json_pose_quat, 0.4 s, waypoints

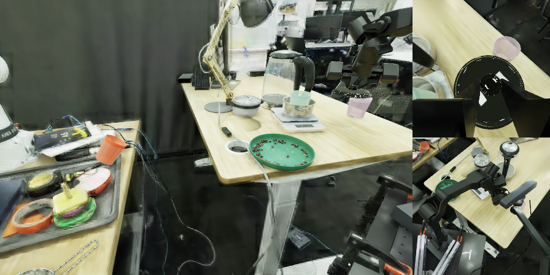R 433 -105 151, 50 -40 -77, -62 -78 1, 26. Camera -156 554 337, 86 -18 -48, -21 -98 -2
{"arm": {"position": [0.433, -0.105, 0.151], "rotation": [0.115, 0.889, -0.308, 0.320], "gripper": 0.026}}

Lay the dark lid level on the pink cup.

{"arm": {"position": [0.426, -0.159, 0.141], "rotation": [0.140, 0.857, -0.387, 0.309], "gripper": 0.013}}
